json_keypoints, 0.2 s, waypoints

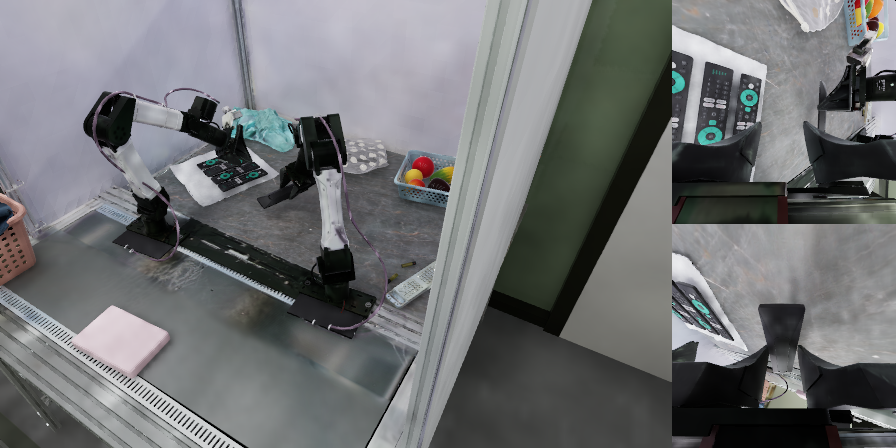R 300 12 60, 9 35 -93, -38 -85 -36, 44. L 321 195 117, 59 -55 -59, -24 -82 52, 70. Camera -712 -644 902, 70 33 -64, 43 -90 0
{"right": {"points": [290.1, -30.2, 172.0, 312.4, 39.3, 71.6, 288.4, -15.1, 48.8]}, "left": {"points": [250.2, 261.0, 188.5, 309.7, 158.3, 140.4, 331.4, 231.9, 93.9]}}

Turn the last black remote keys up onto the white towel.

{"right": {"points": [309.9, -30.4, 195.6, 328.8, 51.7, 109.5, 322.9, 37.4, 96.9]}, "left": {"points": [258.5, 268.6, 193.8, 311.3, 154.5, 167.1, 327.9, 214.9, 99.9]}}
